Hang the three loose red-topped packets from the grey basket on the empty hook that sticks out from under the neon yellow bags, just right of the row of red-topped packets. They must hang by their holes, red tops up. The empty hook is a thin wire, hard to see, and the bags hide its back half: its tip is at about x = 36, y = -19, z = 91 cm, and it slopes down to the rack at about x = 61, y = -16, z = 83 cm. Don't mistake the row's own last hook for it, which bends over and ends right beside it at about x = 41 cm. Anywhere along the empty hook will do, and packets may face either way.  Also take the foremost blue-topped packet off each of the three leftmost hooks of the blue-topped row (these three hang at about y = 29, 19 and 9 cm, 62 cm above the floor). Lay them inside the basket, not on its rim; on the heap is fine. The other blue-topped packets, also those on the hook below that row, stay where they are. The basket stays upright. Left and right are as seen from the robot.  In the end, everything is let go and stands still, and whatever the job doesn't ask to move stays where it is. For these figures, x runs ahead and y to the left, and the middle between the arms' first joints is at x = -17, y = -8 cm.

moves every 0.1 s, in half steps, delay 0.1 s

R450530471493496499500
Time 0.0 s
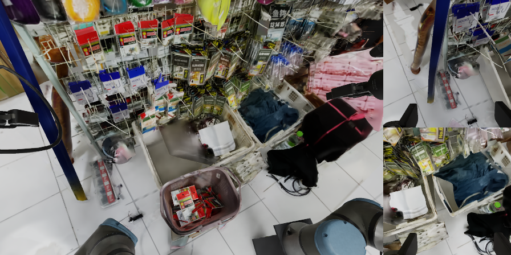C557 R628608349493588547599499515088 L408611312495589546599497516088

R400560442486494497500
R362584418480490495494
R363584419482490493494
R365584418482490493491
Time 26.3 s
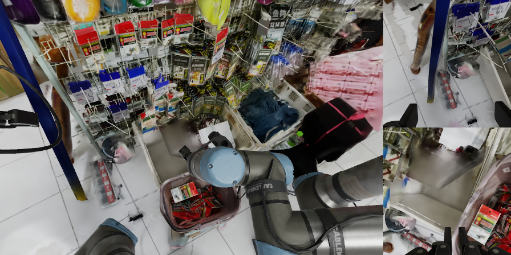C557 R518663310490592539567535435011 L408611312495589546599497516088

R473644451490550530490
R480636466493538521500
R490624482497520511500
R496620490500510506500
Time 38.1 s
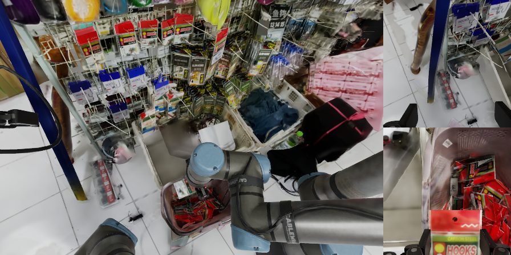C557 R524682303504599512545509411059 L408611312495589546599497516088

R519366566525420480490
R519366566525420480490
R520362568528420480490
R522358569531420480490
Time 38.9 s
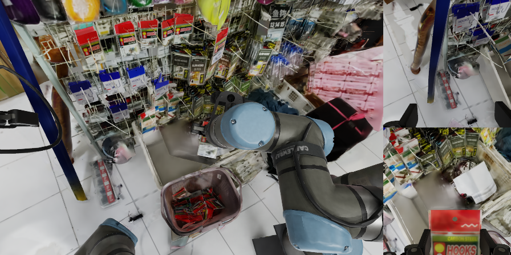C557 R532631328498586551600507493059 L408611312495589546599497516088

R521356585542462494490
R519358586545472497490
R519360589547486504490
R519360592550490507490
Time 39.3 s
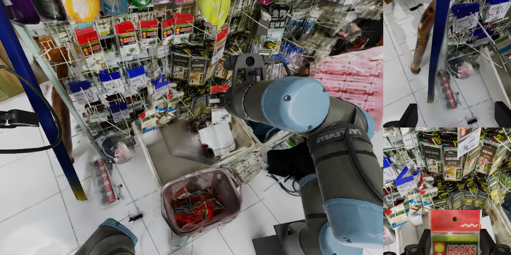C557 R535608342488572568599501517059 L408611312495589546599497516088

R516380592543494508490
R516400589535496507490
R511442581518498504490
R508468572510500501490
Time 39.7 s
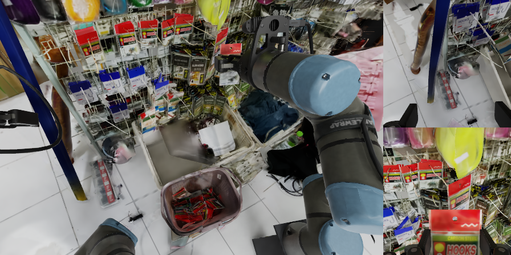C557 R538586358481551584598500522059 L408611312495589546599497516088

R503492542
R502496518
hold
hold
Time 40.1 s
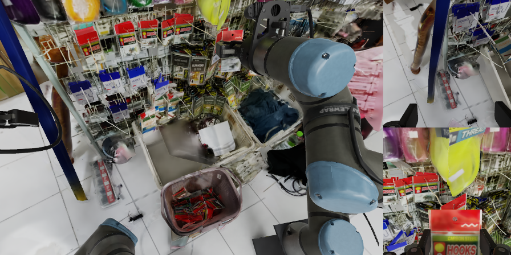C557 R539582367481547586598500522059 L408611312495589546599497516088

R499506504
R497512509
R497516511
R496514510
R496514510
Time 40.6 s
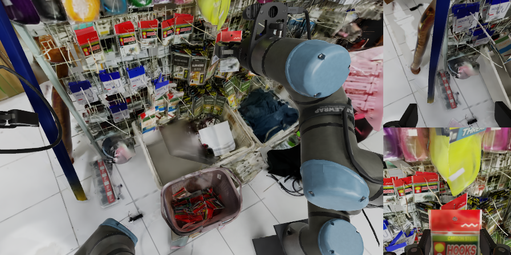C557 R538583369481547586598500522059 L408611312495589546599497516088

R496514510
R497514511
R499512510
R497514511503500500490
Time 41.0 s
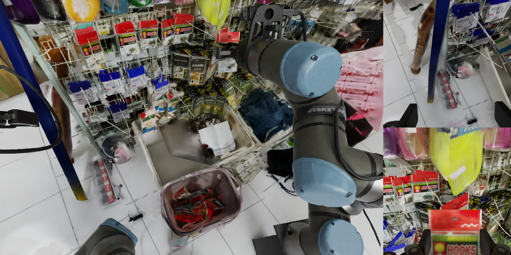C557 R538585371481547586598500522059 L408611312495589546599497516088

R496516513507500501490
R495518520516500504490
R496516524521500504490
R496516527526500505490
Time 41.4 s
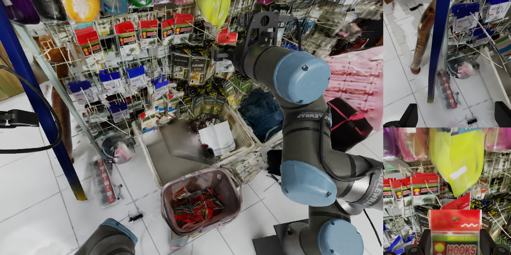C557 R537588373480543588598500522059 L408611312495589546599497516088

R496514530528500505490
R497510520518500504490
R500506508508500500490
hold
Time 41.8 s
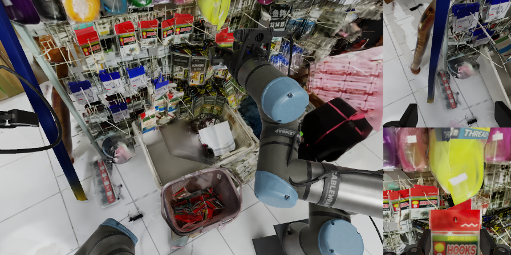C557 R536590378479527594598500522059 L408611312495589546599497516088

hold
hold
R501500499500500500516 L533540521510484504489
R501500499500500500516 L564580543521470510489
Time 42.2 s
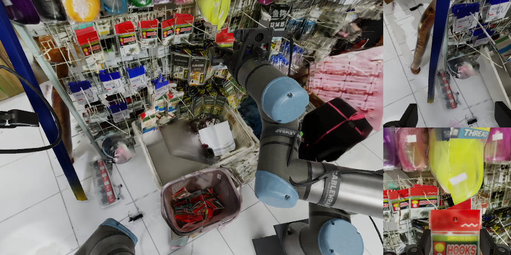C557 R536590378479528594598500522059 L409612312494588547599498517088

R501500499500500500516 L588610561533460515476
R501500499500500500509 L580606564537462517486
R505500472489500497500 L567598563540470517480
R509500445479500496500 L554592562540476517493
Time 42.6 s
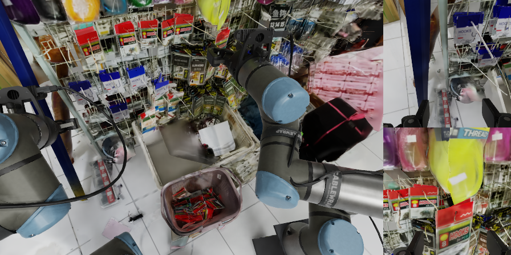C557 R537590377479528594598499522075 L422629322475576560592501538064

R523496425473500496500 L539578558540484519489
R533498423477500497500 L530570555540486519495
R560498427486500497500 L519558549537492519492
R580498430493500499500 L512554548536494518500
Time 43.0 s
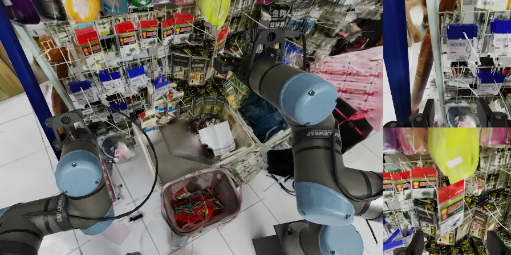C557 R541590365480542589598500522075 L429643333460555573588500548052

R600500435 L506546548533498518492
R600500435 L502546549533498518495
R600502438 L495542557530498518491
R600502438 L491544564530496518495
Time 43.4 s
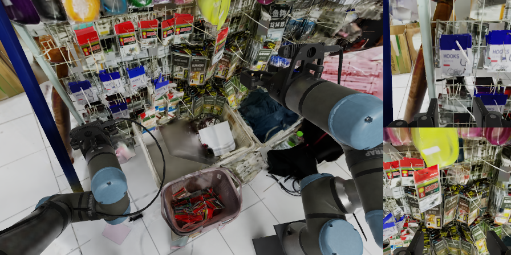C557 R558590353480544588598499522075 L430651342453533582587500550044

R563500461 L475534582527498515500
R528498483 L464530594524498515500
L446518601516500510500
L443512601510500507500
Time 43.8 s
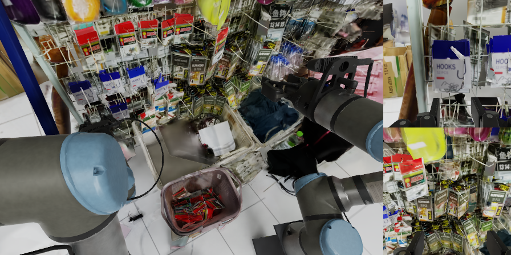C557 R569591346480544588598500522075 L425657357449514585586500551039

L460502561
L483504528
hold
hold
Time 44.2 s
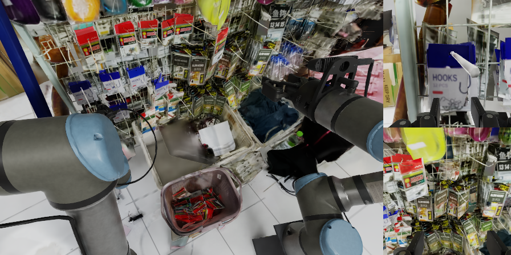C557 R569590346480544588598500522075 L419658367449511586586500551039

hold
hold
L493498510500500500540
L486496520500500500540
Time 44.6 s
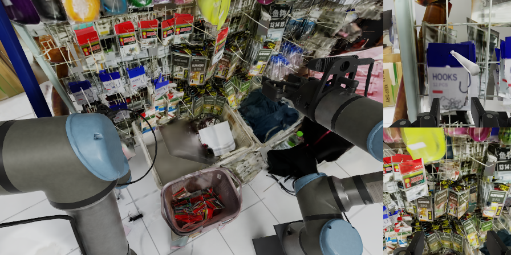C557 R569590346480544588598500522075 L419658367449511586586500551040

L482494530500500500540
L482496530500500500535
L480496531500500500522
L480496531500500500510
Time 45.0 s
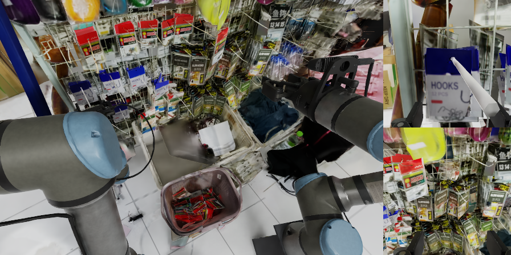C557 R569590346480544588598500522075 L416657372449510586586500551083

L483496528
L486498523
L487500519
L487502519
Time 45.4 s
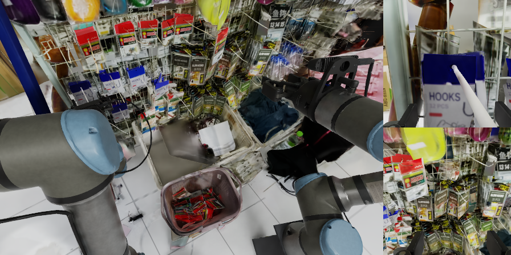C557 R569590346480544588598500522075 L413656377449510586586500551088

L493502513500500500465
L497502506500500500465
L500502500500500500466
L500500500500500500482
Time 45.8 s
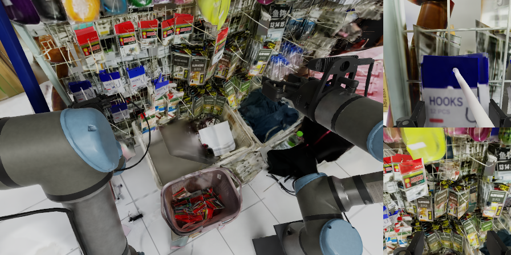C557 R569590346480544588598500522075 L412656379449510586586500551071

L500500500500500500482
L500500500499500499482
hold
hold
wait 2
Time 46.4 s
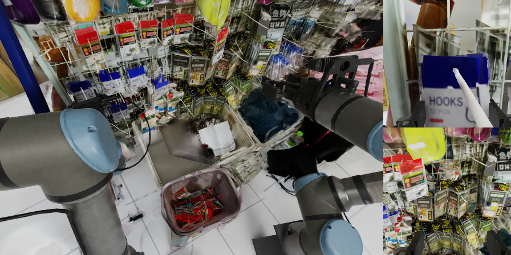C557 R569590346480544588598500522075 L412656379449511586586500551071

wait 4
L501494499
L504490496
L511488483
L520490472
L527492462
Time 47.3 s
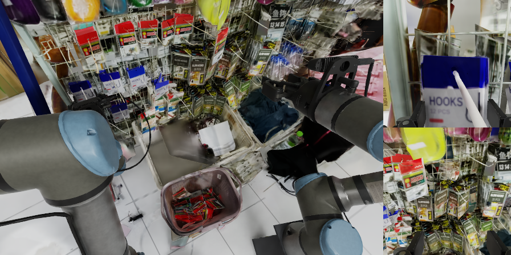C557 R569590346480544588598500522075 L412655378449511585586500551071

L529490459
L531492457
L529492456500498500490
L529494456
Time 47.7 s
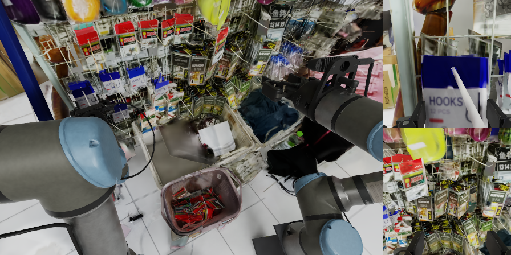C557 R569590346480544588598500522075 L418654369449511585586500551071

L531492454
L532492456
L531490457500498500490
L531492457
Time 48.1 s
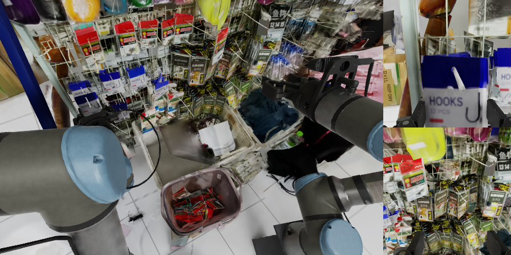C557 R569590346480544588598500522075 L423653361448512585585500552071

L529492456
L531494454
L531490454
L533490452499500499490
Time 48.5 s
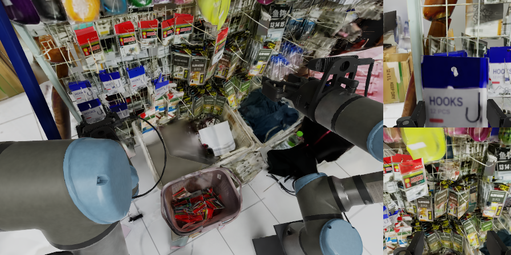C557 R569590346480544588598500522075 L428652353448512584585500553071

L536490449
L542492446483506492490
L546494444472512486490
L550492446462518479490
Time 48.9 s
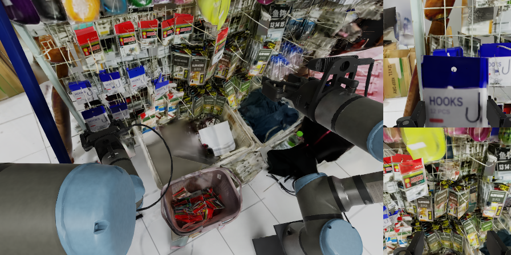C557 R569590346480544588598500522075 L435651344450519584586501551071

L553496449460518478490
L576502446455526481490
L597510441450532485490
L635524442450542491490
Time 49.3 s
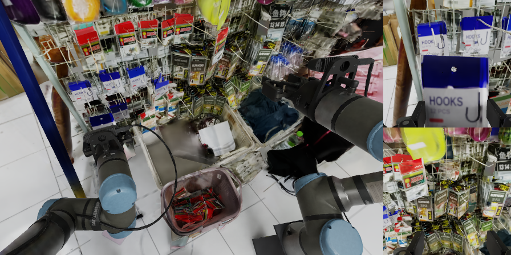C557 R569590346480544588598500522075 L446651334465547581592502539071

L656532446452546495490
L672540445453552499490
L672538445453554499490
L668542440451556502490
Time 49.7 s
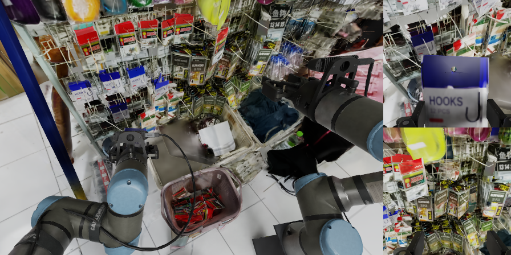C557 R569590346480544588598500522075 L474657323489572569599506509071

L663548439449558503490
L645562432449564512490
L628570429451570516490
L601578428454574522490
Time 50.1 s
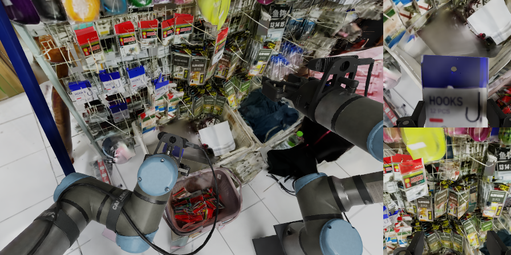C557 R569590346480544588598500522075 L502667312507590543595507469071

L584582428456574524490
L564586429461574529490
L553586429462576530490
L540588430465576533490
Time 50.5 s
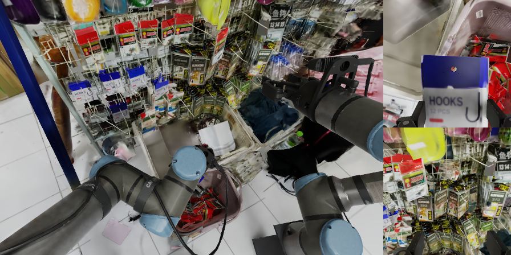C557 R569590346480544588598500522075 L516682298505599513569506428071

L532590430466578531490
L518558456480550520490
L508524483492522509490
hold
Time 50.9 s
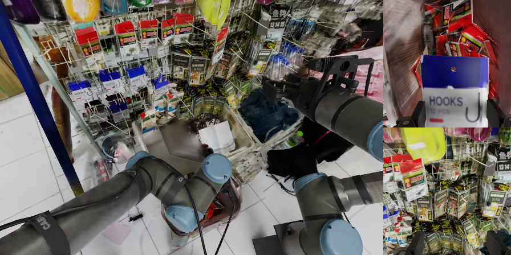C557 R569590346480544588598500522075 L521696288490599496535500406071

hold
hold
hold
L501544501
L500588500
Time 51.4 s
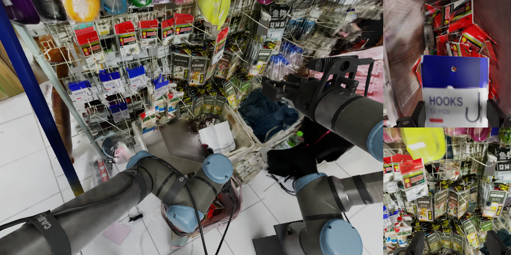C557 R569590346480544588598500522075 L522696288490599497535500407071

L500624497
L500622497
L499594499
L499566499
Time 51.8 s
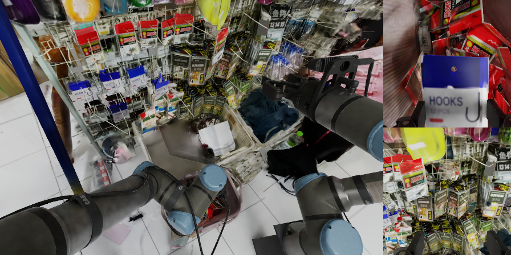C557 R569590346480544588598500522075 L522715288490599497535500406071

L499540499
L499536499
L499522499
L499510499
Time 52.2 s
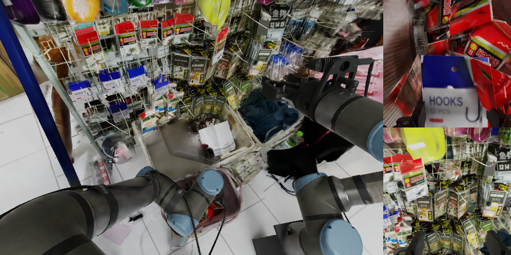C557 R569590346480544588598500522075 L522723288490599497535500406071

hold
hold
hold
L499500499500500500514
L500500500500500500514
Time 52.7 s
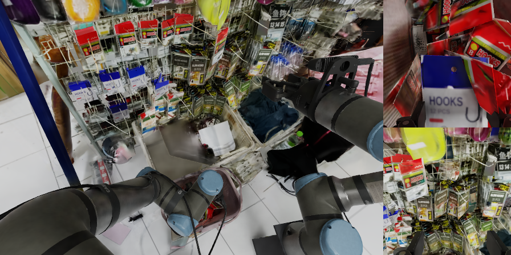C557 R569590346480544588598500522075 L522724288490599497535500406071

L500496500500500500514
L500492500500500500508
L500438500
L500388503
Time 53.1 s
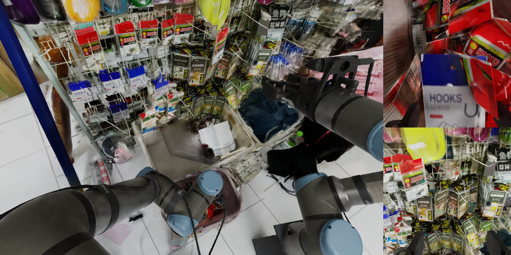C557 R569590346480544588598500522075 L521723288490599496535500406085

L500350511506492494500
L496356518510486490500
L489368540525462474500
L482378558536446463500
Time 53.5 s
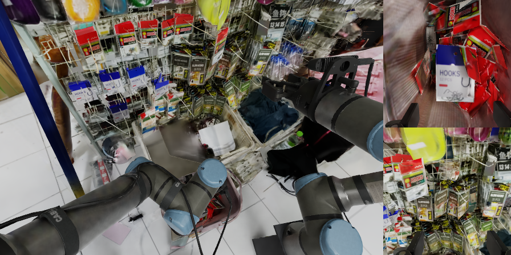C557 R569590346480544588598500522075 L521699290494600500541502409085

L477396570545432454500
L475408571543432456500
L464418577546434459500
L451422581551434460500
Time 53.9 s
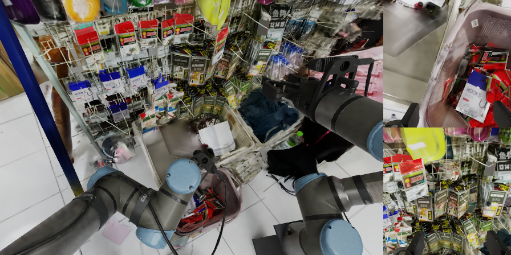C557 R569590346480544588598500522075 L517680302515595528575508434085

L427426591558436467500
L410432600559436471500
L386442610563440481500
L375454613564444487500
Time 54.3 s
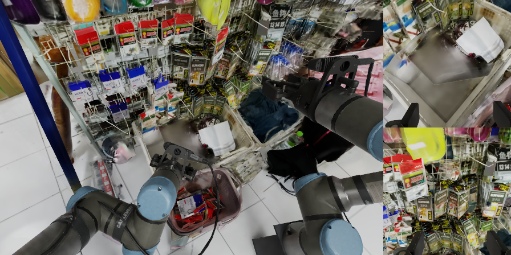C557 R569590346480544588598500522075 L504667319514574566596507472085

L364464613564450495500
L360468612561452498500
L360474609559454499500
L361474610559454499500
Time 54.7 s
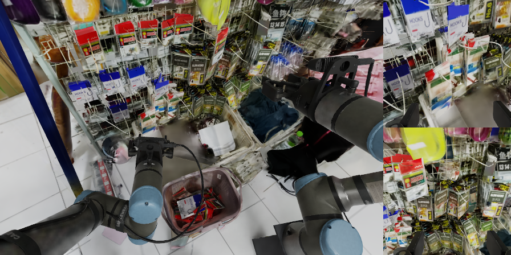C557 R569590346480544588598500522075 L480660339491542590599507507085

L372484613552460501500
L384492613547466504500
L405506608537476505500
L418512601530482507500
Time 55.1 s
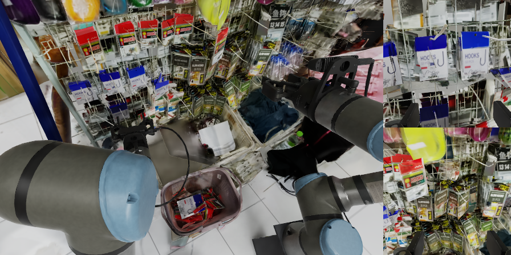C557 R569590346480544588598500522075 L459657357470514594595502530085

L430520600523488508500
L433522600521490507500
L458516565514494506500
L480508528506498503500
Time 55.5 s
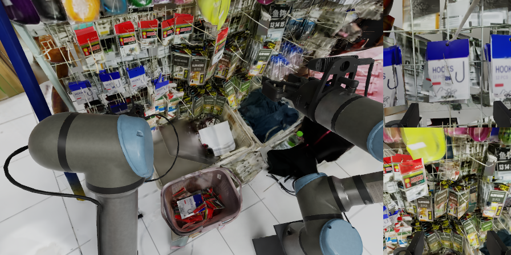C557 R569590346480544588598500522075 L444660377460494591592500540085

hold
hold
hold
hold
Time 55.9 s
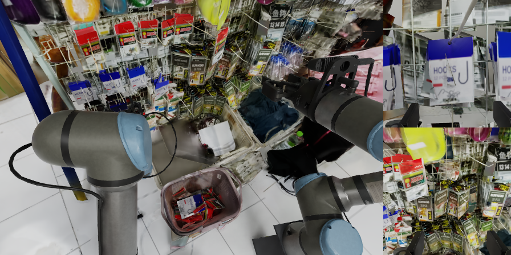C557 R569590346480544588598500522075 L443660379460493591592500540085

L488502527504500501500
L472504554510500504500
L467502565511500506500
L472502554507500504500
L482500536
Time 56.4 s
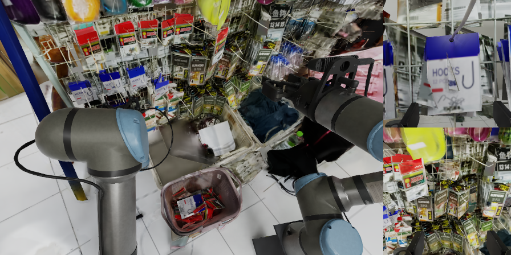C557 R569590346480544588598500522075 L439661387460487591591500540085

L486502528
L493502513500500500468
L497500509501500499468
L499500501500500500468
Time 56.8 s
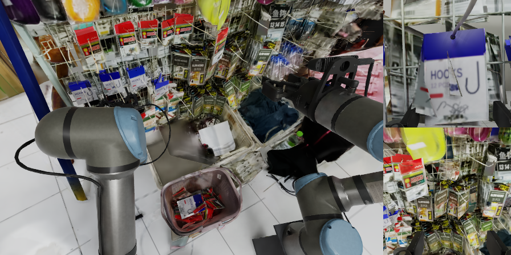C557 R569590346480544588598500522075 L437661392460487591591500540085

L499500501500500500484
L500500500500500500485
L500500500500500500485
hold
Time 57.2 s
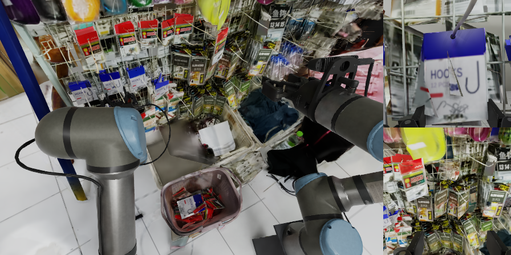C557 R569590346480544588598500522075 L437661392460487591591500540068

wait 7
L500494497
L501488493
L511488480
L518492470
L526494459
L526492456
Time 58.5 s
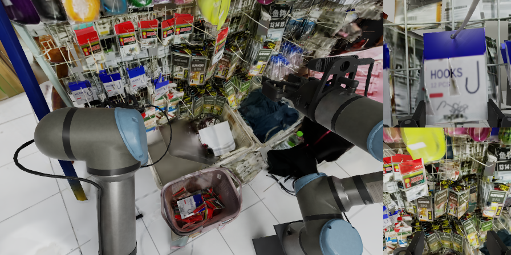C557 R569590346480544588598500522075 L438660388460487591591500540068

L528492454500500500490
L528494457497498497490
L526494456494496497490
L526492456493496496490
